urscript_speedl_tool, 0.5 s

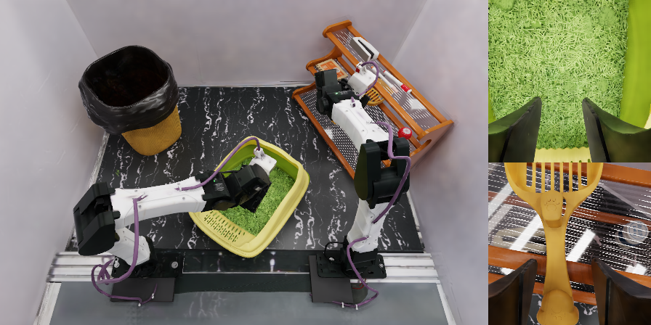R 347 770 655, 73 46 51, 58 -2 -81, 55. L 14 818 365, 38 76 52, 80 2 -60, 43. Camera 956, -1 86 50, 100 1 0

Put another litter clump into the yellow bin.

speedl(in_tool([0.011, 0.022, -0.163, 0.06, -0.02, -0.06]), a=5) # right
rq_move(91) # right
speedl(in_tool([-0.118, 0.002, 0.122, 0.00, 0.00, 0.01]), a=5) # left
rq_move(127) # left
